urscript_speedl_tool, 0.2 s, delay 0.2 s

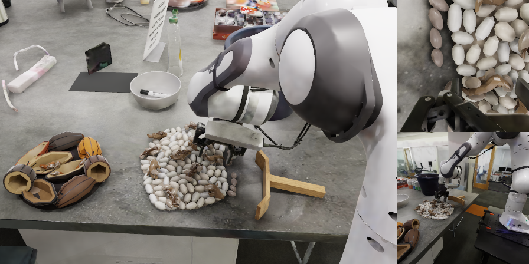R 51 682 690, -22 97 2, -97 -22 10, 76. Camera 717, 1 65 76, 100 -1 0

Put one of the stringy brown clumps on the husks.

speedl(in_tool([-0.008, 0.004, 0.005, 0.00, -0.01, 0.03]), a=5)
rq_move(65)
